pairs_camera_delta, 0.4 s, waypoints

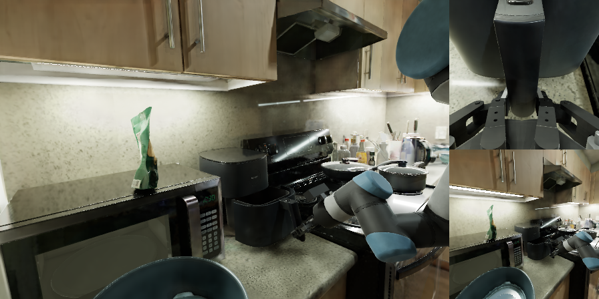R 245 267 714, -41 64 65, 78 -13 62, 30. Camera 450, -5 -99 -14

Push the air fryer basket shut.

position x=-52 y=-1 z=+65 rotation rx=-0.2 ry=+0.0 rz=+0.0 grip=-30
